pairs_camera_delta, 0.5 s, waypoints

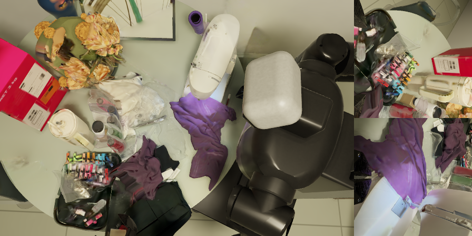R 263 -96 1204, -81 33 49, -33 -94 9, 2. L -237 355 947, -56 -40 73, 73 -66 21, 92. Camera 1258, 0 -28 -96

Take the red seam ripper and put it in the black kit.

R: position x=+1 y=-21 z=+76 rotation rx=+14.2 ry=-1.9 rz=-31.8 grip=+18
